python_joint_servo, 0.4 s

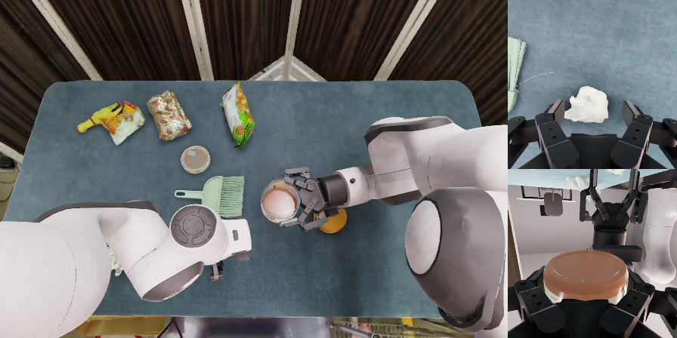R joints -10 37 -4 -122 66 73 -27, 414 -100 159, -26 96 10, -97 -26 0, 81. L joints 3 13 -28 -157 28 167 -18, 326 48 25, 0 0 -100, -98 -18 0, 68. Camera 228 -46 826, 38 0 -93, -1 -100 0
right.servo_j([-0.168, 0.653, -0.068, -2.134, 1.157, 1.272, -0.478])
right.gripper.move(0.081)
left.servo_j([0.050, 0.234, -0.490, -2.732, 0.492, 2.910, -0.307])
left.gripper.move(0.068)

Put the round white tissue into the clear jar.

right.gripper.move(0.042)
left.gripper.move(0.024)
